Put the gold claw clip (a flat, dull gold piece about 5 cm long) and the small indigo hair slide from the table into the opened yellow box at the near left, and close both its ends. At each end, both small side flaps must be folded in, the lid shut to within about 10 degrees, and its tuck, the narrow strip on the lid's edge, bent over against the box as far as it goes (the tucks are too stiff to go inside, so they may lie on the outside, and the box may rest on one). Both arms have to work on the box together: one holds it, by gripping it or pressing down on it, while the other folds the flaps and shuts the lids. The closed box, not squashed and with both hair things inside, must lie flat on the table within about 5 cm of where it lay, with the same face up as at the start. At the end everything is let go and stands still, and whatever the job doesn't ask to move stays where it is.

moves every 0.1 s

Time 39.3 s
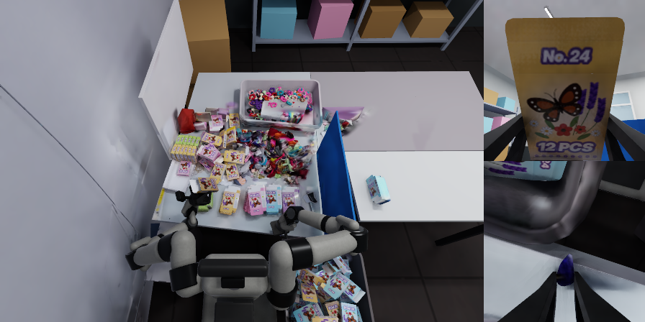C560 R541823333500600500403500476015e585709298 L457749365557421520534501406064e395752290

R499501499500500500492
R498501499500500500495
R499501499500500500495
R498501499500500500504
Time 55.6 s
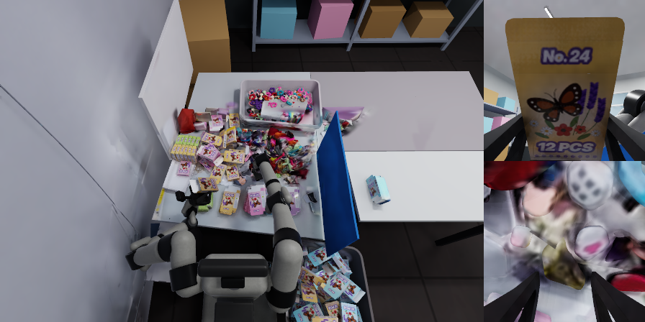C560 R520822410495599512593501536045e529731336 L457749365557421520534501406064e395752290

R503501502
R502502502
R500505499
R499505499
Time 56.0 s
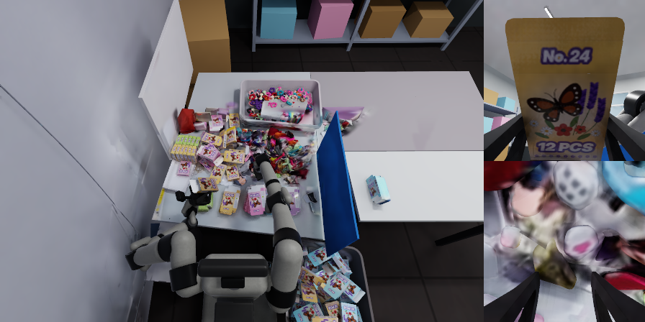C560 R521822410497599512594499535045e529732336 L457749365557421520534501406064e395752290

R499506499
R499506498
R499505498
R499504498
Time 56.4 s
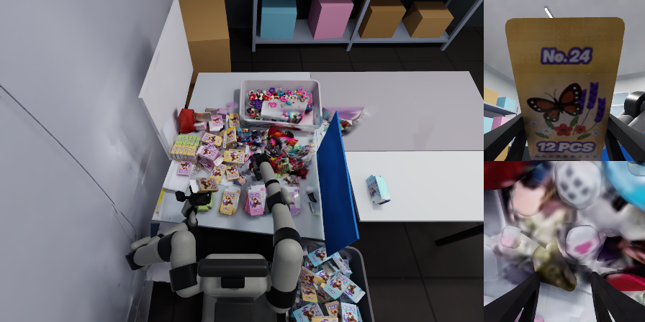C560 R521823410496599512594499535045e529732336 L457749365557421520534501406064e395752290

R499504499
R499504499
R499504498
R500504498
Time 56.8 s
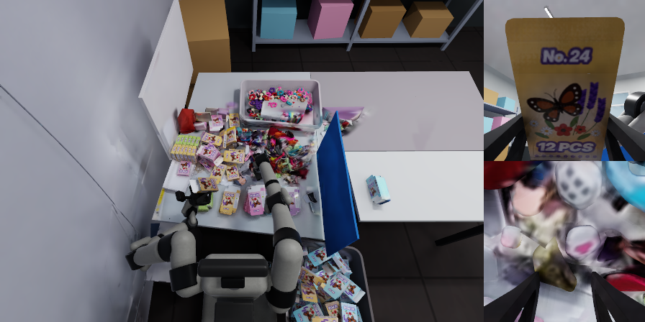C560 R521823411496599512594499535045e529733335 L457749365557421520534501406064e395752290

R500503498
R500504498
R499503498
R499504498
R499503498
R499503498
R499499498
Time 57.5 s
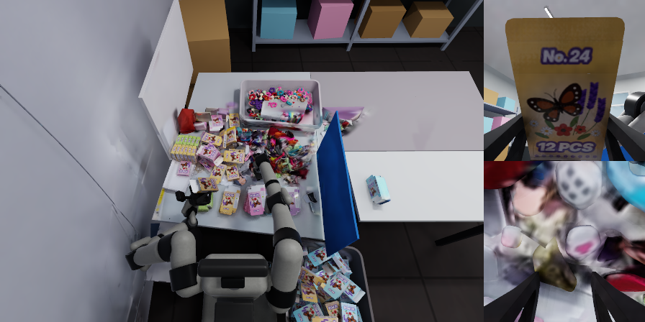C560 R521823411496599513593499536045e529732335 L457749365557421520534501406064e395752290

R499495499
R499494498
R501494499
R501494501
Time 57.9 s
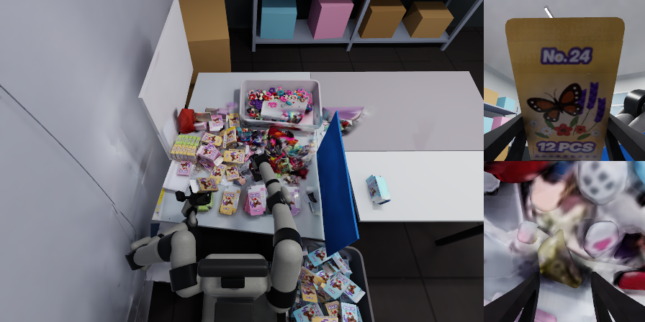C560 R518823409495599511593501536045e529731335 L457749365557421520534501406064e395752290

R500495502
R501499502
R502501502
R502502501
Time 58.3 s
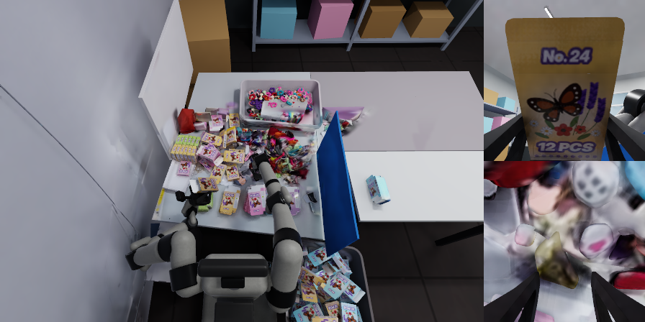C560 R519823409496599512594500535045e529731336 L457749365557421520534501406064e395752290

R500504500
R501503501
R500505499
R500505497
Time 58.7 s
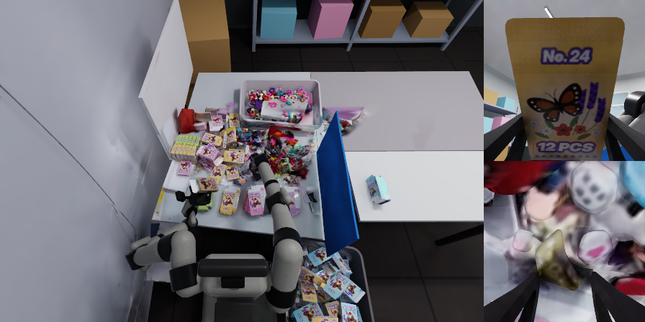C560 R519823411496599514593499535045e528732335 L457749365557421520534501406064e395752290

R500504496
R501504496
R501504496
R500504496
